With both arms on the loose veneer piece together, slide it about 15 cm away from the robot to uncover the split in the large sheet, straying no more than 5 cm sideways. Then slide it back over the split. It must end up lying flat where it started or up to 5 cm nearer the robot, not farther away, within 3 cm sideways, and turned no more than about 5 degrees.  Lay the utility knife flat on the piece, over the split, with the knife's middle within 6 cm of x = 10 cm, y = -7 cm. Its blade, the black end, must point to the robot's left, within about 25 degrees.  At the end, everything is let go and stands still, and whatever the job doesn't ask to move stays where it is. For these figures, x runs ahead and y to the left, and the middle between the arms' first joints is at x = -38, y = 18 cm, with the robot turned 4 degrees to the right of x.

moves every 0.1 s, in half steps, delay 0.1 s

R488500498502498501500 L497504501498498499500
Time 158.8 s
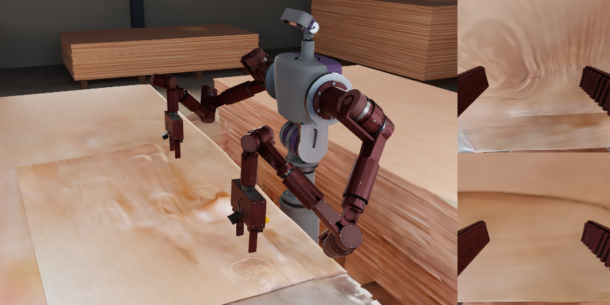C520 R444694788502600499470502595092e477667856 L514692598497600500467499595092e580675572

R478502496504498501500 L494506500499496497500
R451502493502494501500 L488514504499492497500e499478478
R431504490499492502500e467468497 L483522507501490498500e503474475
R420512486499492502500e466468494 L487530502501492498500
R412518485499488502500 L490538503501492498500
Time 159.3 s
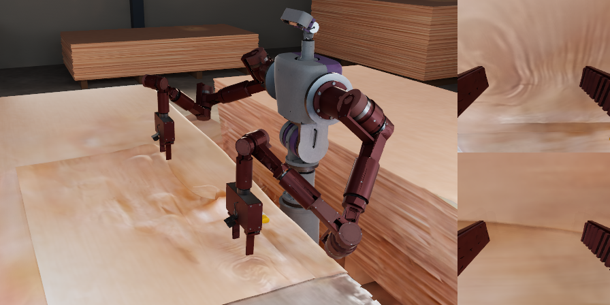C520 R432695786500600500464500593092e472664854 L511696600499600500462500593092e579672570

R436530489499492502500 L496534501
R466540494 L501528498e516490485
R488534498 L501518496e513484481
R498526499 L502514494
R502514501 L501506498
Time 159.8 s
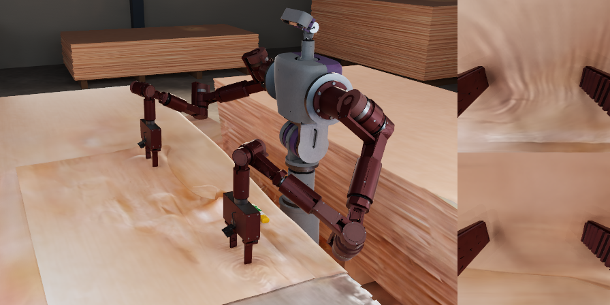C520 R420703785499600500460499592092e469662852 L509704601500600500460500592092e582672569

R504504501
Re504508495
Re503508492 L501500496
L501500496
hold
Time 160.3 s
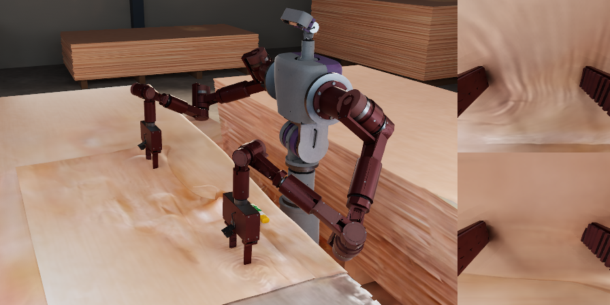C520 R420704785499600501459499591092e470664851 L509704601500600501460499592092e582672569

hold
hold
R501502498 L501502498
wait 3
R500506500 L500506500
R500506500 L500508500
R500504500 L500506500
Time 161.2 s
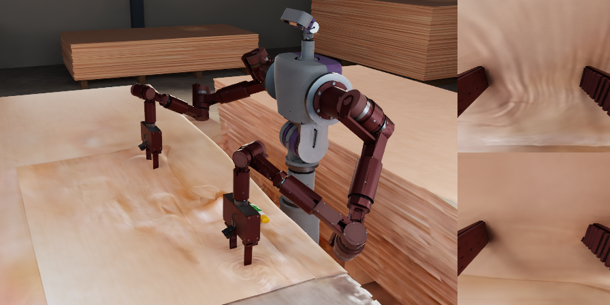C520 R420705785499600500460499591092e470664851 L510705601500600501460499591092e583672569

R500504500
R500504500
R500504500
hold
R500502500
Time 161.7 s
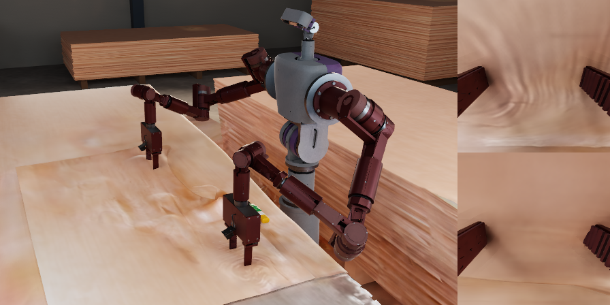C520 R420705785499600500460499591092e470664851 L510705601499600501459499591092e583672569

R498502499 L498500499
R496502499 L496500499
R492500497 L492500497
R489500496 L489500494
R486502493 L486500493
R482502491 L482500491
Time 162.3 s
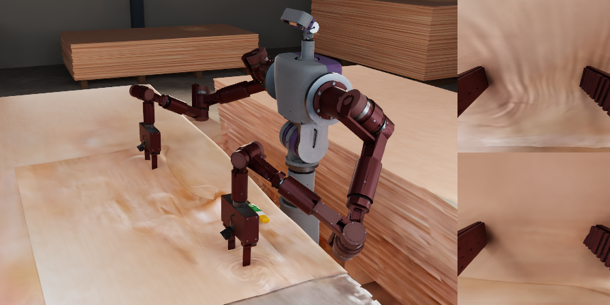C520 R418705784500600500459500591092e469664850 L508705600500600501459499591092e582672569

R476500491 L476500489
R474500490e491506473 L474500489
R474502489e492508469 L474500489
R476502485 L472500488
R472500488 L472500488e481486493
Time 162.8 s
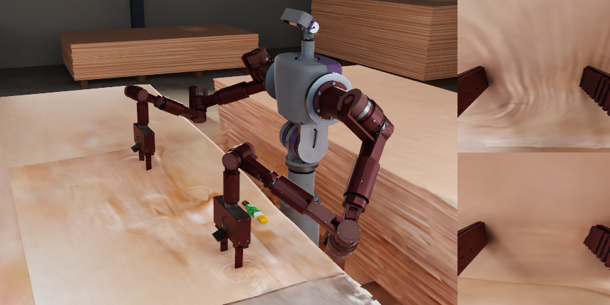C520 R412705781500600500459500591092e467664845 L502705597500600501459500591092e578670569

R472500488 L472500488e481484493
R484500492 L481500493
R484500492 L481500493
R476502491e494506470 L476500489
R472500488e491506465 L474500489
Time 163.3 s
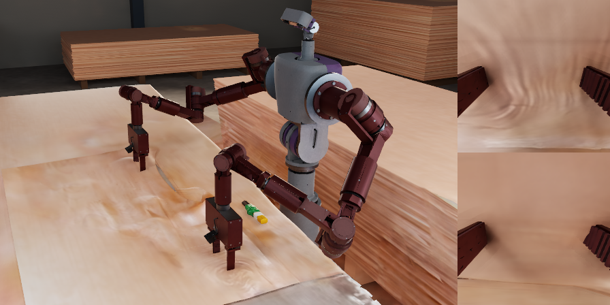C520 R407705779499600500459500591092e464663840 L496705594500600501459500591092e574668568

R475502487 L474500489
R475502487 L472500488
R472502488 L472500488
R482500491 L481498493
R484500492e498506471 L481500493
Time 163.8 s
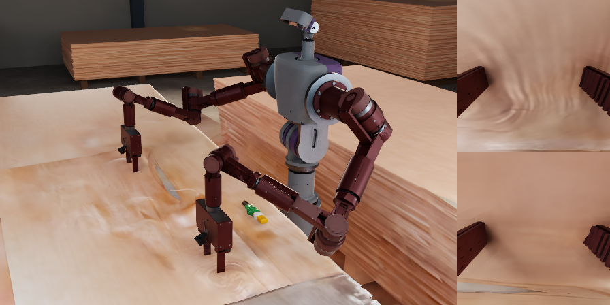C520 R400705776499600500459500591092e461663834 L490705592500600501459500591092e569666569

R478500490e496506464 L476500489
R474504489 L472500488
R474502489 L474500490
R476500489 L476500491
R478500490 L478500490
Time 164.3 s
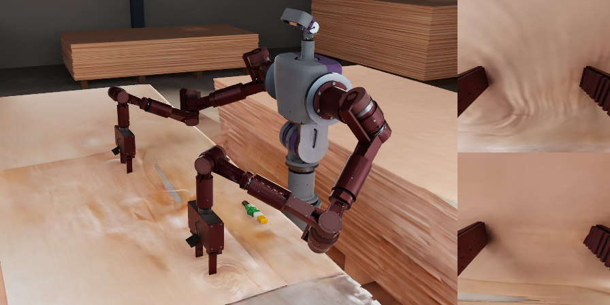C520 R394705773500600500459500591092e460662827 L484705589500600501459500591092e565664569

R482500491e496502469 L479500493
R484500492e499504468 L481500493
R486504493 L483500494
R486502493 L486500493
R488500493 L488500493
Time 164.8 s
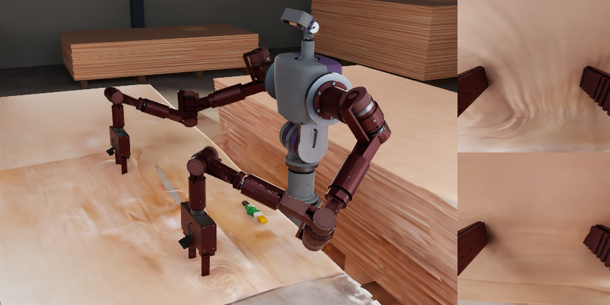C520 R390705771499600500459500591092e458662822 L480705587500600501459500591092e562663570

R488500493 L487500495
R489500494e501504475 L487500495
R491500495e503506474 L489500496
R493504495 L491500497
R492502497 L492500497
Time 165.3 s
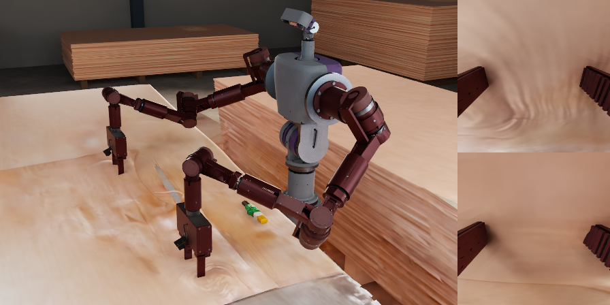C520 R387705770499600500459500591092e458661817 L477705586500600501459500591092e560662570

R492500497 L492500497
R495500496 L492500497
R494502498e503504480 L492500497
R494502498e504506476 L494500498
R497504497 L494500498
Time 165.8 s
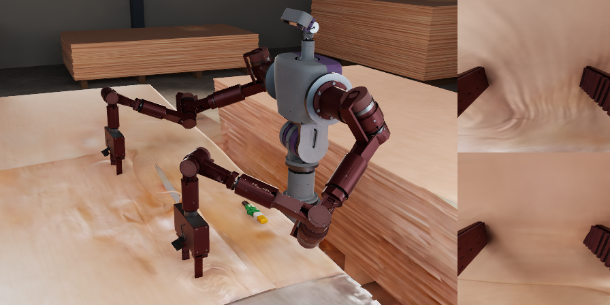C520 R385705769499600500459499591092e457661815 L475705585500600501459499591092e559661571

R495500496 L494500498
R494500498 L494500498
R496500499 L496500499
R496502499 L494502498
R494502498e503504480 L494502498
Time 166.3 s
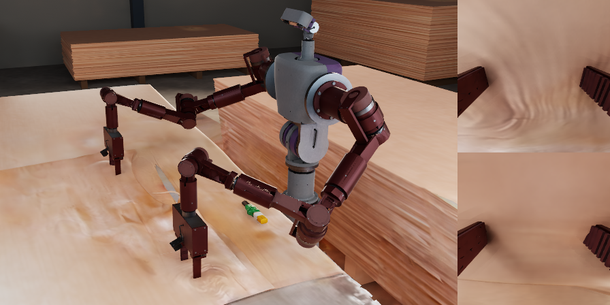C520 R384706769499600500459500591092e457661813 L474705585500600501459500591092e558661571

R495502496e504504476 L494500498
R497502497 L494500498
R497502497 L494500498
hold
hold
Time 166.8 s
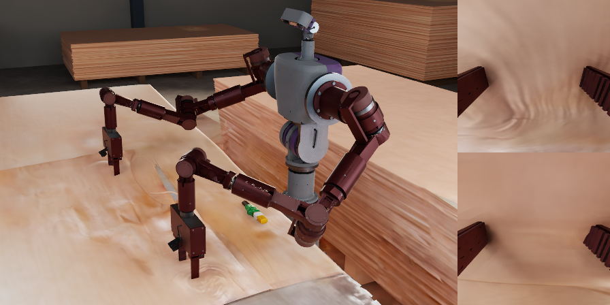C520 R383706768499600500459500591092e458661810 L473705584500600501459500591092e557660571

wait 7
R502500501 L502502501
R503500503
R506502502 L506500502
R511502504 L509500505
R514500507 L512502507
R518500509e513518498 L515502505
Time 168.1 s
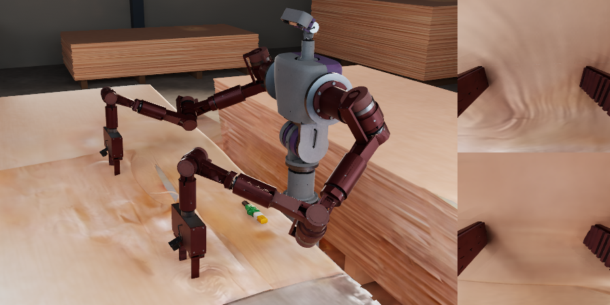C520 R384705769498600500460499592092e459662811 L473705584499600500460500591092e558661571

R524502511e518522498 L521502507
R526502511 L524502511
R528502512 L524502511
R528502512 L524502511
R528502512 L524502511
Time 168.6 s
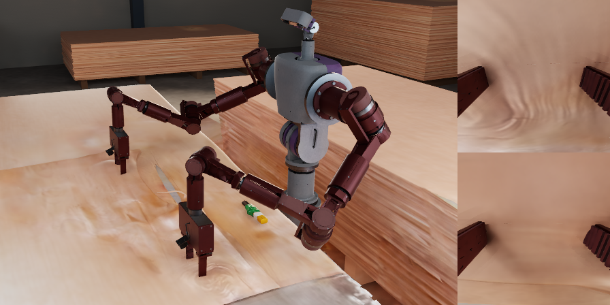C520 R390705771498600500460499592092e462667812 L478705586499600500460500591092e562663570

R528502512 L524502509
R529502515 L524502509
R527502514 L524502511
R526502511 L524502511
R528500512 L524502511
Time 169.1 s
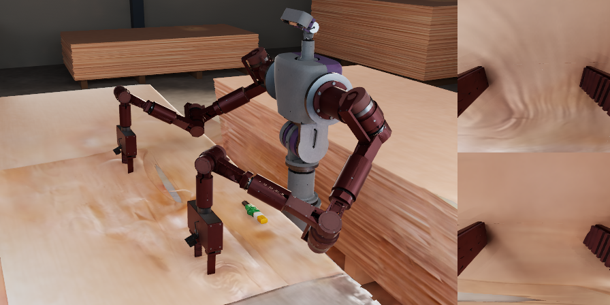C520 R397705774498600500460500592092e466671816 L484705589499600500460500592092e566665569

R529502513 L524502511
R529502513 L524502511
R529502515 L524502509
R527502514 L524502511
R527502514 L524502511
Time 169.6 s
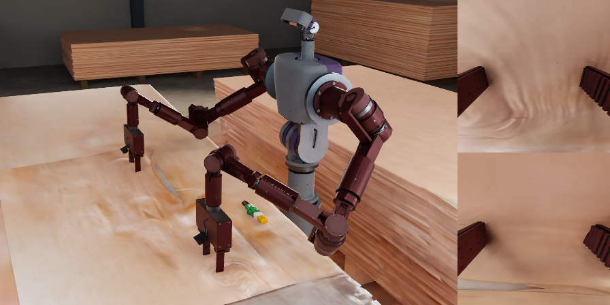C520 R404705777498600500460500592092e470675820 L490705592499600500460499592092e570666569

R528500512 L524502509
R528500512 L524502511
R528502512e511504529 L524502511
R527502514e509502533 L524502509
R527500514 L524502509
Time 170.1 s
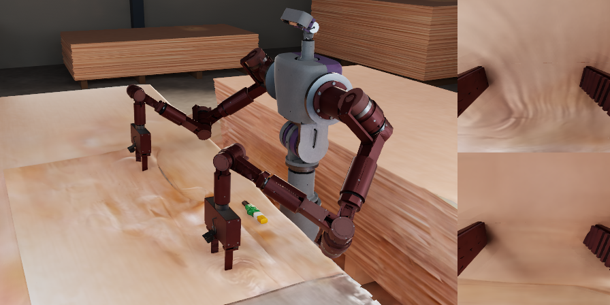C520 R410705780498600500461500592092e473678825 L496705595499600500460499592092e575668568

R529502515 L526502511
R529502515 L524500511
R528500512 L524502511
R526502511e508500531 L522502510
R516502508e502494529 L515502505
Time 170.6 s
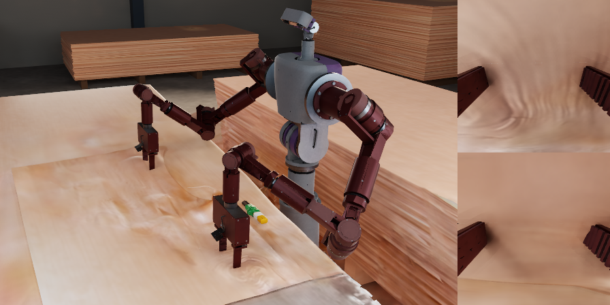C520 R417705783498600500461500592092e477680830 L502705597499600500460499592092e579669568

R513500511 L513500505
R520500509 L517500506
R520500509 L517502506
R518502509e503494527 L514502507
R516502508e502492530 L515502505
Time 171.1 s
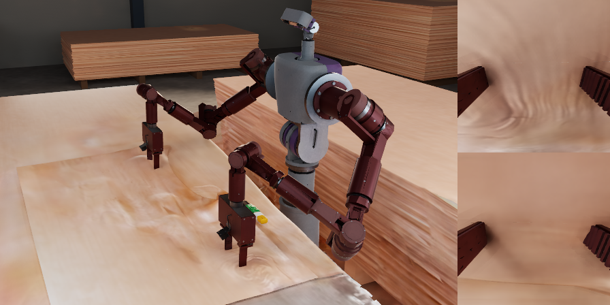C520 R421705785498600499461500592092e479680835 L506705599499600500460499592092e581670568

R514500509 L513502505
R514500509 L511500506
R512500507 L511500506
R511500504 L509502503
R509500503e497488526 L509502503
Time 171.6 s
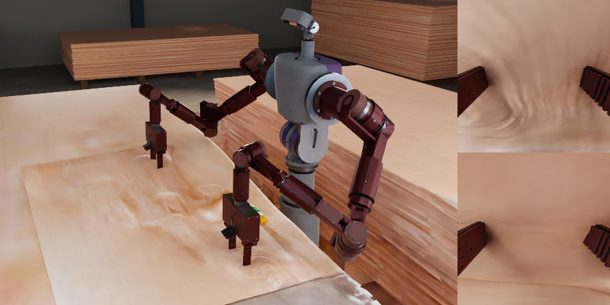C520 R425705786499600500460500592092e480679840 L509705600499600500460499592092e583671568

R509502505e495484530 L508500503
R508500507 L508500503
R509500503 L506502502
R508500503 L506502502
R505500504e495488519 L506500502
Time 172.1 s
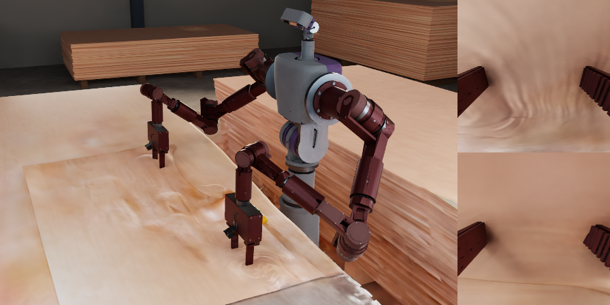C520 R427705787499600500460500592092e480677844 L511705601499600500460499592092e585671568

R507502505e496484524 L506500502
R507500505 L506502502
R505500504 L506502502
R505500504 L504500501
R506500502e496488518 L504500501
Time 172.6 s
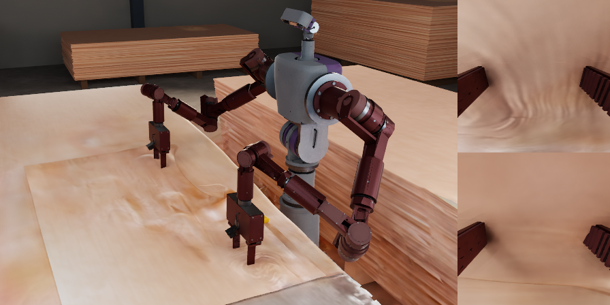C520 R428705788499600500460500592092e480675847 L512705602499600500460499592092e586671568

R506500502e494484521 L506500502
R505500504 L506502502e503492492
R505500504 L504502501e503492492
R505502504 L504500501
R505502504 L506500502
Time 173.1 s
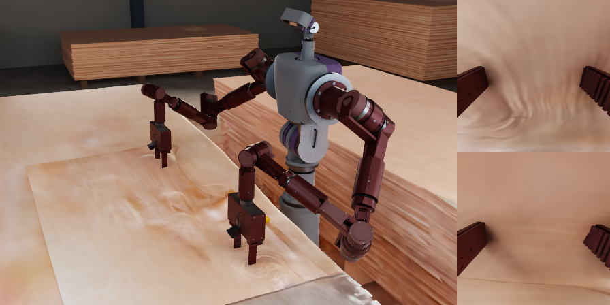C520 R429705788499600500460500592092e479674850 L513705602499600500460499592092e586671567

R504500501e495488515
Re493488512
hold
hold
hold
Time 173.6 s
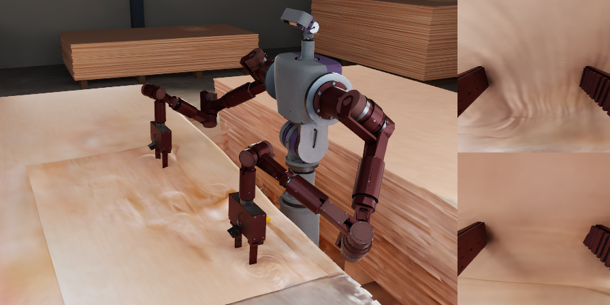C520 R429706789499600500460500592092e479672852 L513705602499600500460499592092e587671567

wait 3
R500500500 L498500499
R498500499 L496500499
R494500498 L492500497
R490500498 L491500497
R492500499e490484511 L492500497
R494500500e489482513 L492500497
R492498499 L491500497
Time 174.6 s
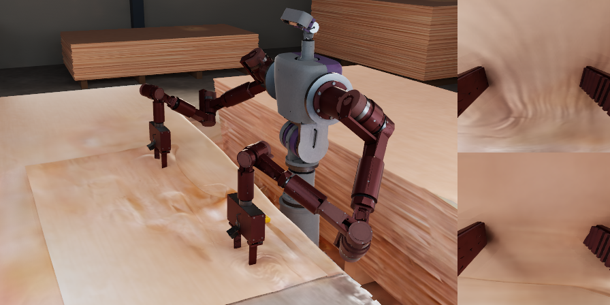C520 R428706788500600500459500591092e477671852 L513705602500600501459499591092e586670567

R492500497 L491500497
R492500497 L492500497
R492500499 L492500499
R494500500e490486509 L494498500
R494500498e490484511 L494498498
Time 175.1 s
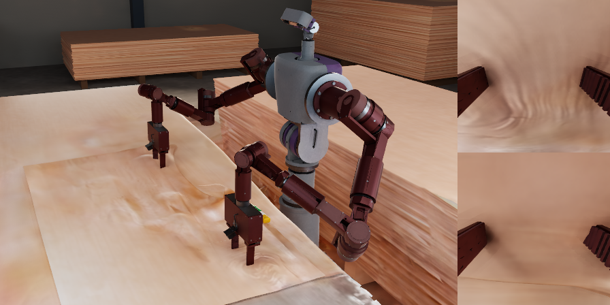C520 R427706788500600500460500591092e476669852 L511705601500600501459499591092e584670567

R494500500 L494500498
R494500500 L494500498
R494500498 L494500498
R494500498 L494500498
R494500500 L494500498
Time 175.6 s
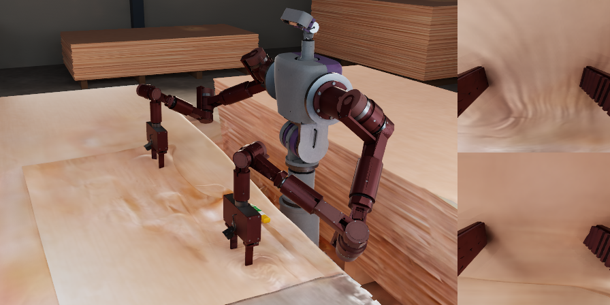C520 R426706787500600500459500591092e475667853 L510705601500600501459499591092e584670567

R496500501 L494500498
R496500499 L494500498
R494500498e492490504 L492498497
R494500500e492488505 L494498498
R496498501
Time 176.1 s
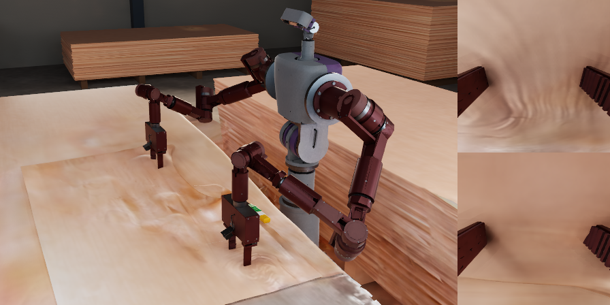C520 R425706787500600500459500591092e474667853 L509705600500600501459499591092e583670567

hold
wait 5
R500500500
R500490500 L498486499500502500465
R500478500 L498474499500502500465
R501454503 L498450506500504500485
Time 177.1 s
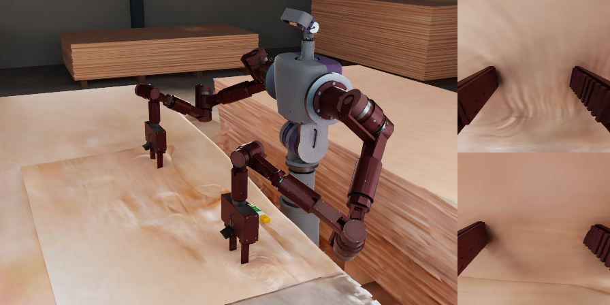C520 R424705787500600500459500591092e473665854 L509704600500600500459500591066e581669567

R502436505 L500430511501506498500
R518430528 L503442544502524494500
R533430550 L506464572503538491500e438470501
R536450560 L510484584503544486500e437468503
R535472557 L511492583503546486500
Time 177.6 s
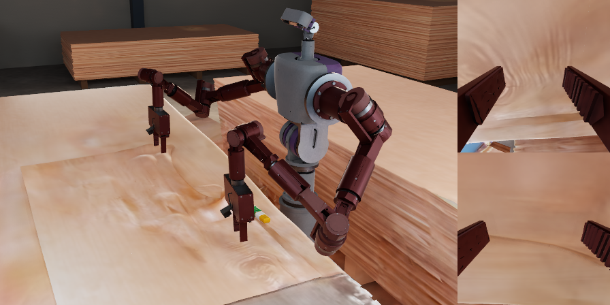C520 R429689794499600500459500591092e472661857 L510692611507600502478500598057e568664568

R525486543e520476550 L511498587503546486500
R516490527e512474538 L510500584500544487500e431474526
R507494515 L510500584498546487500e427464525
R501498503 L511498583497546486500
L512498585496546488500
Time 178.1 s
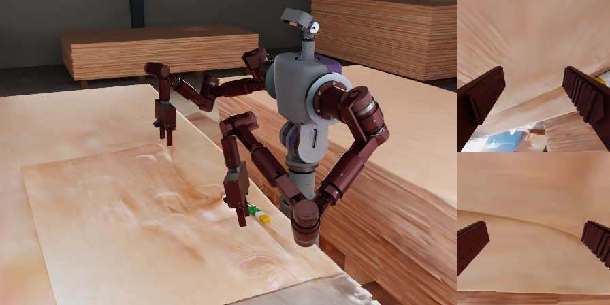C520 R434686803500600500460499592092e476657867 L514692634520598496521500598057e550659576

L511500587496548488500e419462554
L511500587494546487500e416448555
Re498488510 L509498582491546488500
Re498486510 L509498582491546488500
L511498587491546490500e426450588
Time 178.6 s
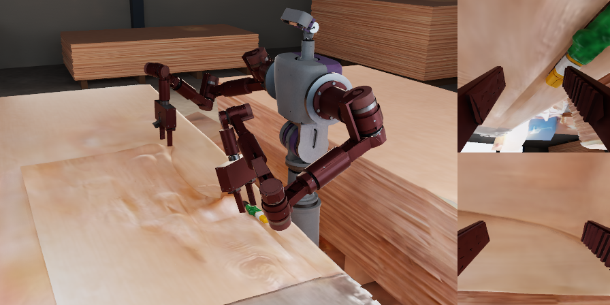C520 R434686802500600500460500591092e476656867 L517692656527594480560500580057e530651593

L512500585491546490500e429436589
L509498580488544491500
L508498571489538494500
L507500562493532495500e463448578
L504500542495522496500e469440550
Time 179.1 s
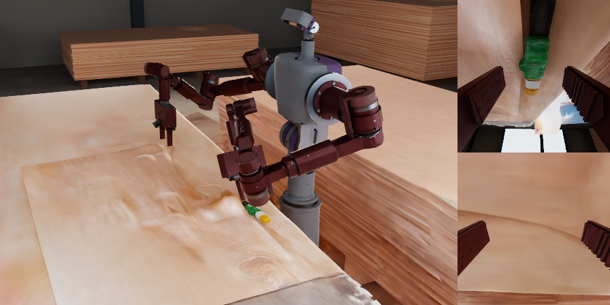C520 R434686802500600500459500591092e475656868 L520692677523589462586499551057e516641617

L500496523496514501500
L500498511497508501500
L499500504e496488505
Le498490499
hold
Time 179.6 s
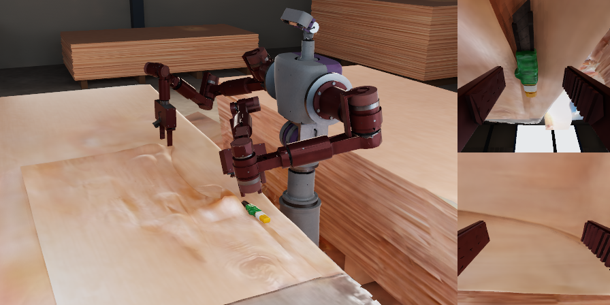C520 R434686802500600500460500591092e475655868 L521692681520588458590500543057e512634624

hold
hold
L498508495501498498500
L497516490
L497530484500496500500
L499542478e503500474
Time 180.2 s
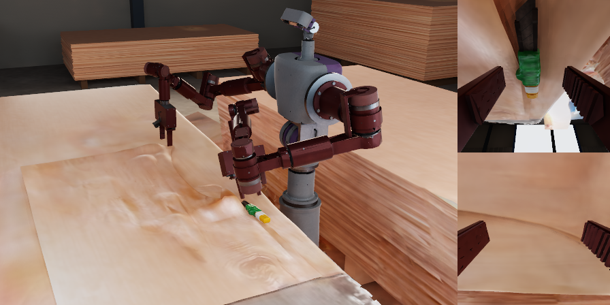C520 R434686802500600500460500591092e475655868 L520694679522588458590499545057e512634622

L502536482e502496477
L504526484
L504520489
L503516492
L501508496500498500460
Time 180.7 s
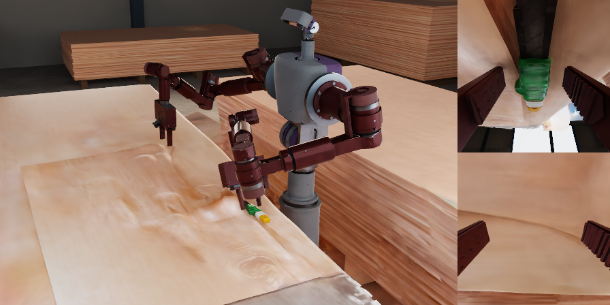C520 R434686802500600500460500591092e475655868 L521702675522588458589500546057e513635618

L503502499500498500460
L500500500500500500465
L500500500500500500468
L500500500500500500468
L500500500500500500468
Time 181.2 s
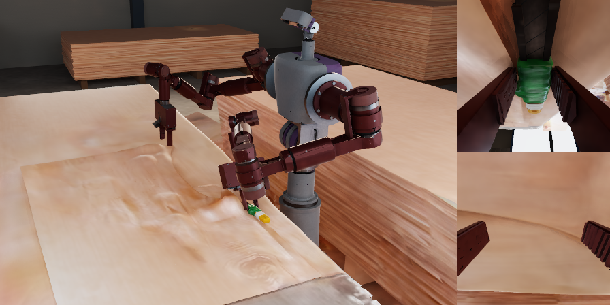C520 R434686802500600500460500591092e475655868 L521703675522588458589500546033e514635617

L499490504
L498478506
L497462509
L492448510
L494458511
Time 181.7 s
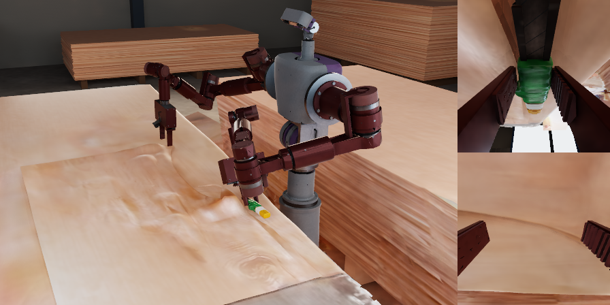C520 R434686802500600500460500591092e475655868 L521697677522588458589499546033e513633618

L495470507
L497486503e493476502
L499496502e496482499
hold
hold
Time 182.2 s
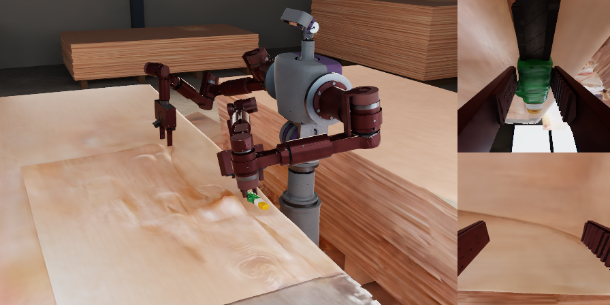C520 R434686802500600500460500591092e475655868 L520692678522588459589499546033e511628620

hold
L495500502500494500490
L489498507500488500490
L478498513500478500490
L470498519500468500490
L459498526500454500490
